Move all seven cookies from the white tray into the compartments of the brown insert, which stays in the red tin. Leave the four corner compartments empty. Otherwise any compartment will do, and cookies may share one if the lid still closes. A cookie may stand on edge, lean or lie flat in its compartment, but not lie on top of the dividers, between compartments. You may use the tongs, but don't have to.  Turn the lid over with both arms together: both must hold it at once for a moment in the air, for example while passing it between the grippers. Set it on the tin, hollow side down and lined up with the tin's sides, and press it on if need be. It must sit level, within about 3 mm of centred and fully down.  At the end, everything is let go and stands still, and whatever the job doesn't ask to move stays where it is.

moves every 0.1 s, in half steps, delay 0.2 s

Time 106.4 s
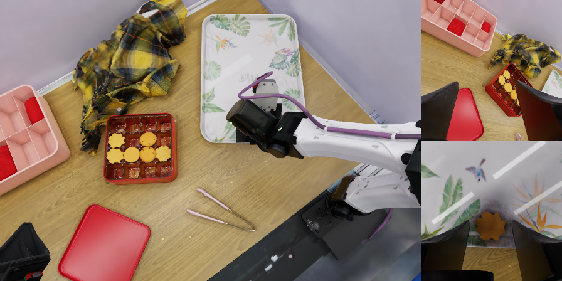C573 R529682316496580560600501505063 L418616242442527577559449562085

R500506497
hold
hold
hold
R500498500500500500470
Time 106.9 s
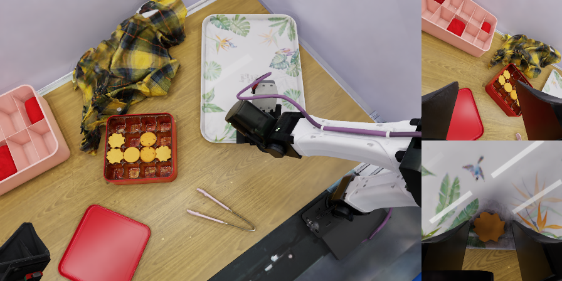C573 R530684315498581559600499505063 L418616242442527577559449562085

R500500500500500500470
R500500500500500500479
R499500498500500500493
R500500500500500500493
R500500500500500500493
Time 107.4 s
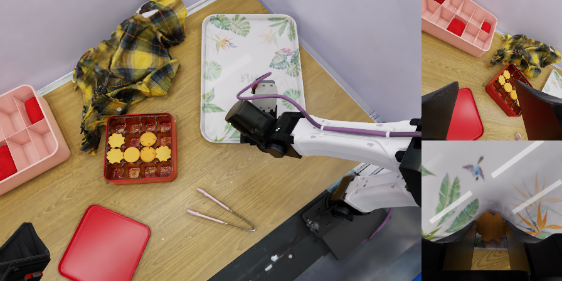C573 R530684315498581559600499505042 L418616242442527577559449562085

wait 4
R492454499
R486406499
R458372496
R434352493
R442394484500488500490
R466444479498478494490
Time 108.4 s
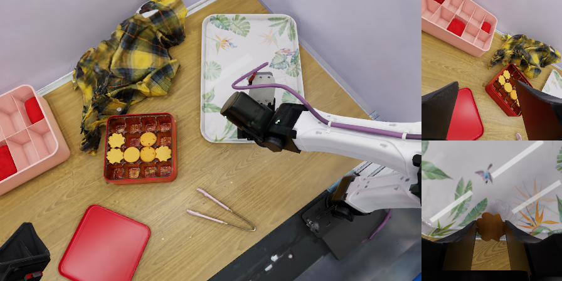C573 R525672316496580559600500507042 L418616242442527577559449562085

R489490481495466488490
R486498483497454490490
R465494483497444497490
R449490483498440501490
R433486483500438506490
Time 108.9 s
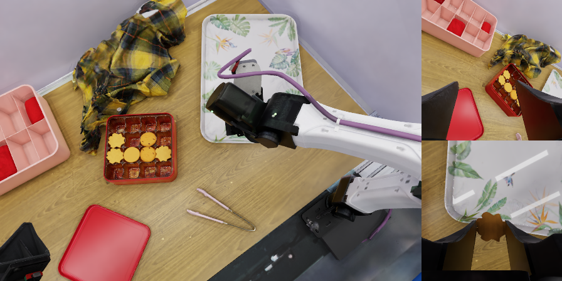C573 R517662315487580558597498525042 L418616242442527577559449562085

R422482482499438508490
R414480481501436510490
R406480482499434511490
R399476483500434513490
R395470484502434514490
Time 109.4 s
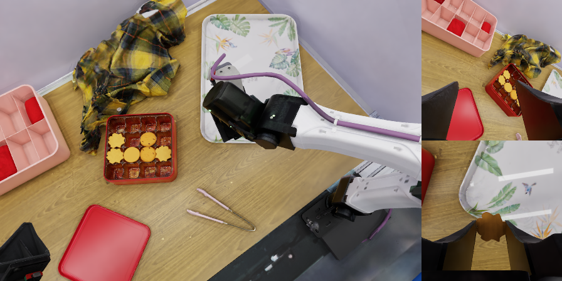C573 R509663313472581551585497552042 L418616242442527577559449562085

R395466484502434514490
R396466483502434514490
R398466481500434516490
R398468479500434516490
R400468477500432516490
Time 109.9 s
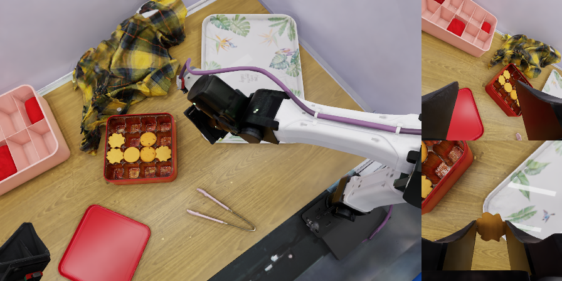C573 R495661311454581537560498580042 L418616242442527577559449562085

R400466477500432516490
R403466475500432516490
R407466474500432516490
R426472471500432513490
R443478470498432510490
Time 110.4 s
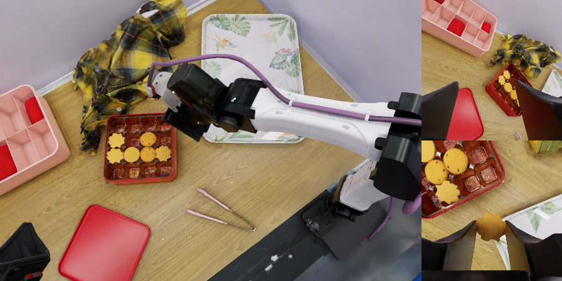C573 R482660310443579521533499594042 L418616242442527577559449562085

R442490468496438508490
R432498469496446508490
R443498472494460508490
R458512475494474508490
R470514473494482508490
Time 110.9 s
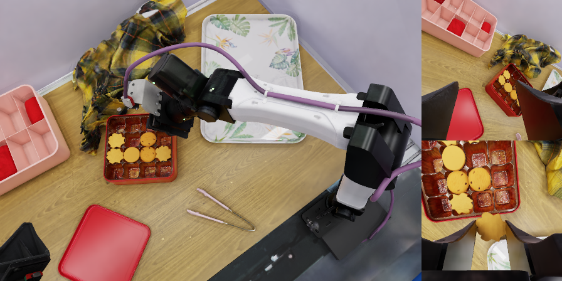C573 R470661309438578503501497600042 L418616242442527577559449562085

R468514475495486510490
R467520476495488510490
R471522478494488508490
R475520479494490508490
R476518481494490508490
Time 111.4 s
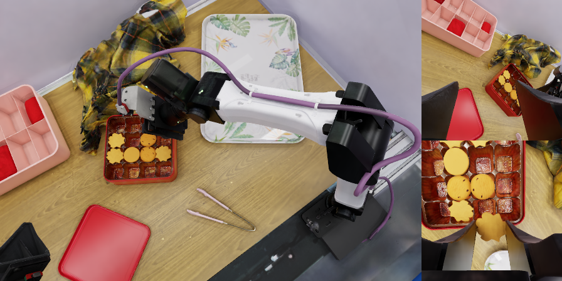C573 R467665308438578500497498600042 L418616242442527577559449562085

R478514480494492508490
R476514478494492508490
R478516477494492508490
R479512478494492508490
R482506481494492508490
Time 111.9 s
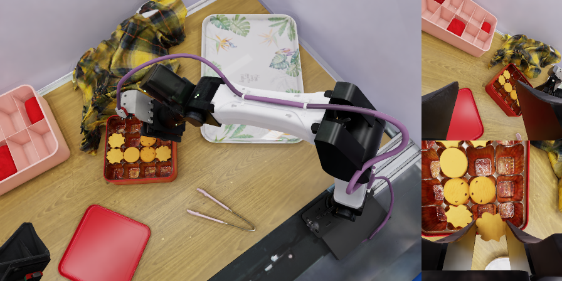C573 R466668308438578500497498600042 L418616242442527577559449562085

R483502483494492508490
R485498482494492508490
R486498483494492508490
R487500482492492506490
R489500483492494506490
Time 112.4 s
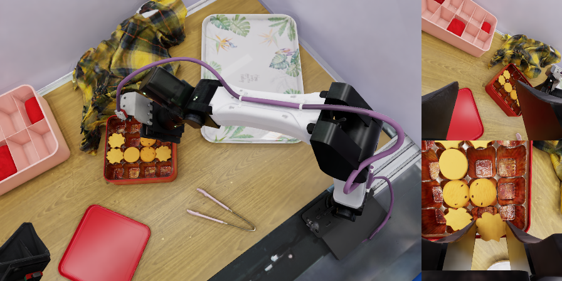C573 R465670308437578500496497600042 L418616242442527577559449562085

R491500486495494504490
R495500491
R498498494
hold
hold
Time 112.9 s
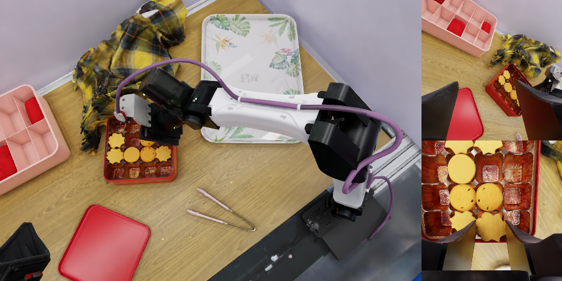C573 R463670305435576495493500600042 L418616242442527577559449562085

hold
hold
R503502503 L511528507486496493468
R504504505 L520556514471494488468
R504504505 L519556513471494488477
R504504505500502500514 L516564510466488484500
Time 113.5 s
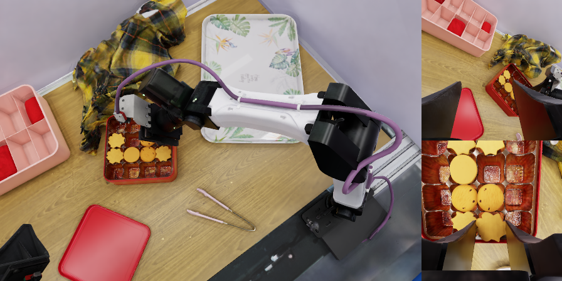C573 R463670305435576495492500600042 L419617243442528577559450563065

R503502503500502500514 L515568506463482484500
R503502503500502500512 L510544499473484489500
R503500503 L517548504468484487500
R503500503 L514560501464482486500
L508544501471482490500
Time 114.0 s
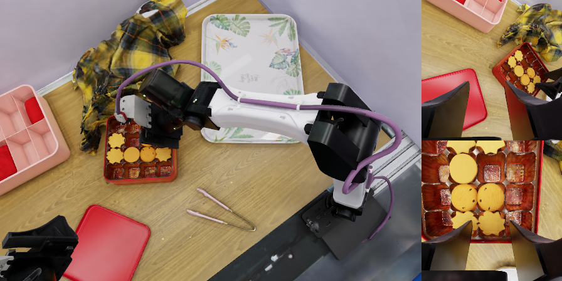C573 R463670305435576495492501600055 L425631248446550568555460573052

L517558501466484487500
L517562499463482487500
L513544500471484490500
R503468503 L513546500471486490500
R507438505 L512544492471486490500
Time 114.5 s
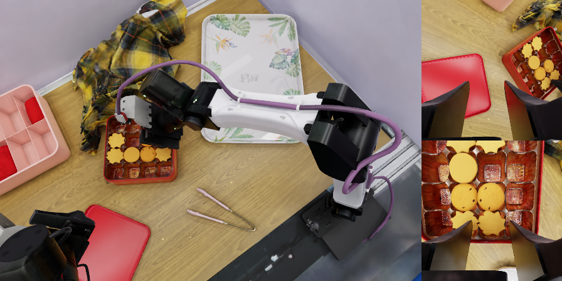C573 R464670305435576495492501600055 L429644251448569551547474584052

R507410505 L513544500468486490500
R502408506 L512534498476488494500
R519398516503502510495 L509534492469488492500
R542396522503502513495 L508528488465486490500
R545408522502502512500 L506520492468486493500
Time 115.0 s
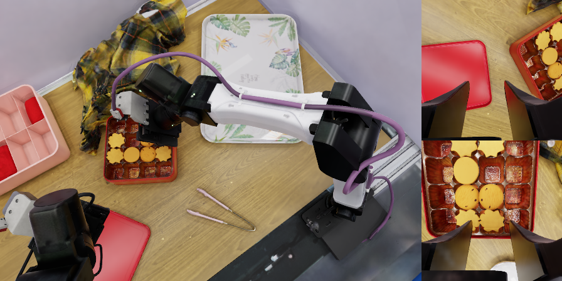C573 R463665305436577494492501600054 L432652253451578538542483589052

R549422521501504523500 L515544493468488493500
R546444514501504533500 L522566486471490493500
R537466503500502528500 L518554487478492495500
R527450516503504534500 L515562493485494497500
R519430529505504543500 L515568496492494499500
